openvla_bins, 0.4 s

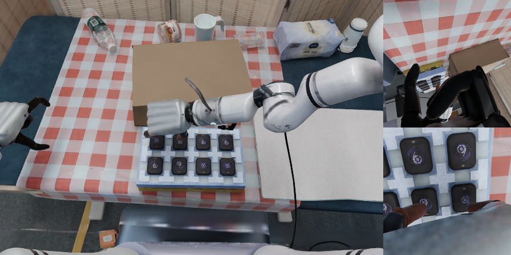R -65 19 699, -8 51 86, -99 -13 -1, 54, tips -6 86 133, -13 129 157, -17 76 90, -33 82 79, -47 83 64. L -377 -4 676, 65 8 76, -8 -98 17, 98, tips 32 70 140, 41 157 143, 33 86 79, 49 84 69, 60 88 52. Camera 723, 2 -50 -87

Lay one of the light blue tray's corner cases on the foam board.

114 129 130 129 128 115 127 128 128 128 128 128 128 128 128 128 128 128 128 128 128 128 128 128 128 128 128 128 255 128 128 128 128 128 128 128 128 128 128 128 128 128 128 128
